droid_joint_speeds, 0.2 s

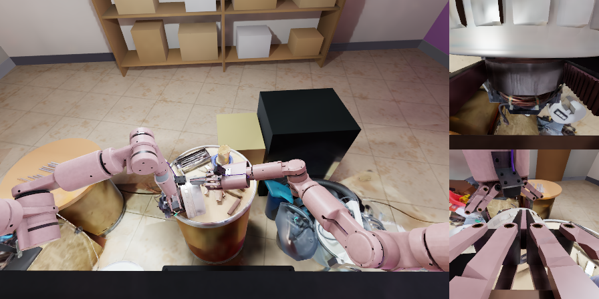R joints -69 114 109 -50 55 66 -109, 450 111 160, 9 93 -37, 100 -9 0, 0. L joints -118 -91 143 -90 -26 94 0, 425 178 81, 3 -8 -100, -95 -32 0, 81. Torso joints 18. Base. Camera 62 1 779, 65 1 -76, 0 -100 -1

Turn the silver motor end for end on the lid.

[-0.04, 0.02, -0.03, -0.05, -0.02, 0.00, 0.02, 1.00, -0.14, 0.14, 0.02, 0.16, -0.27, -0.18, 0.76, 0.15, 0.000, 0.000, 0.000, 0.00]
